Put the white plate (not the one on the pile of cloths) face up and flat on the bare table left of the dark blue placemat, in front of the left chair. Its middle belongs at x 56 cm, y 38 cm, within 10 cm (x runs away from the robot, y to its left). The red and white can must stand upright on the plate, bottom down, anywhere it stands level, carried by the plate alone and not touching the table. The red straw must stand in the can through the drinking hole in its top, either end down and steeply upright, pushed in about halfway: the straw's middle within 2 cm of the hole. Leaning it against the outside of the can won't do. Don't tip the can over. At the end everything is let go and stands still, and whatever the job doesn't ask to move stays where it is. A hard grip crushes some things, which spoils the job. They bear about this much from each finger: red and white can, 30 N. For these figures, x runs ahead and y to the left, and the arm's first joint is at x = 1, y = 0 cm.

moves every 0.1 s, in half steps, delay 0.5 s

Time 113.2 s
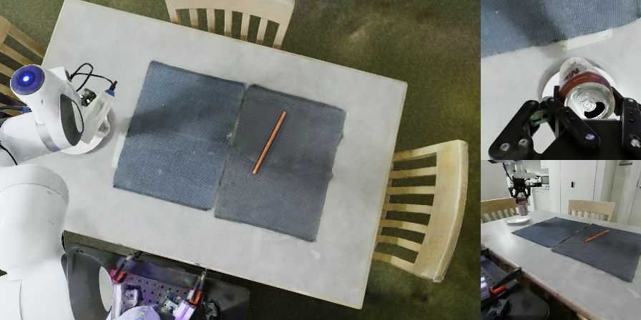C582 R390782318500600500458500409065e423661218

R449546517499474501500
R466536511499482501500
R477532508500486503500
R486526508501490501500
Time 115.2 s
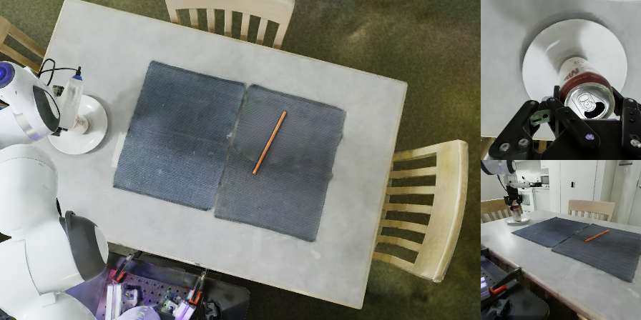C582 R371796323501600498483499401065e417673230

hold
hold
hold
hold
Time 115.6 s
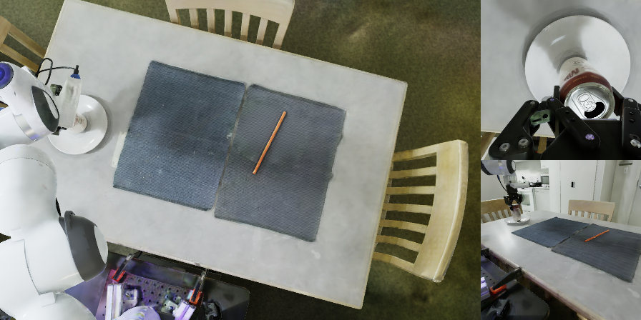C582 R370796324500600500486500401065e416673230

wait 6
R501496499
R501496499
R501496499
R500496497
R499496499
R497496497
R497496497
R499496499500500500524
R499496499500500500524
R500496497500500500522
R501496499500502500510
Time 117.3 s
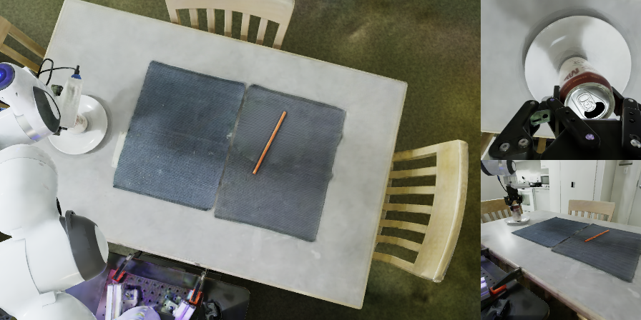C582 R370797324500600500486500401065e417674230

hold
hold
hold
hold
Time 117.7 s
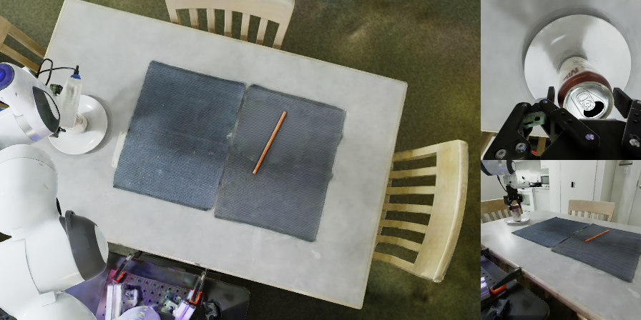C582 R370797324500600500486500401088e417674230

hold
hold
hold
R500478500
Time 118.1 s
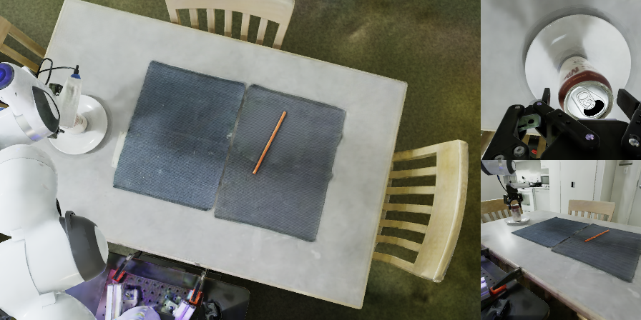C582 R370796323500600500486500401088e417673230

R500456500
R500424500
R501398496
R501394496
R501402496
R501440499
R500474500
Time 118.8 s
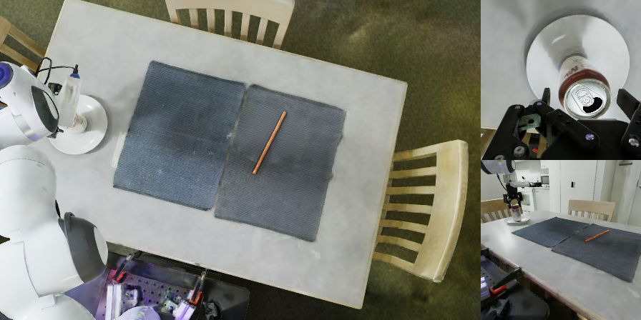C582 R370792324500600501485501401088e417671228

hold
R500508503
R500508503
R499508504
